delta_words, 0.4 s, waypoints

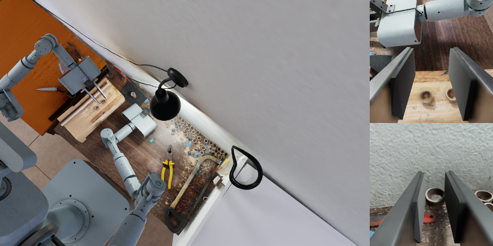R -106 1342 384, 68 28 68, 70 0 -71, 19. L -361 1209 372, 49 66 -57, -71 -8 -70, 33. Camera 1382, 2 98 21, 100 -2 0

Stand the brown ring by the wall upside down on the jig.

R left 21 up 67 near 19 tipaway 2 tipleft 1 close 6 L right 1 near 1 tipnear 2 ccw 1 tipleft 1 open 1
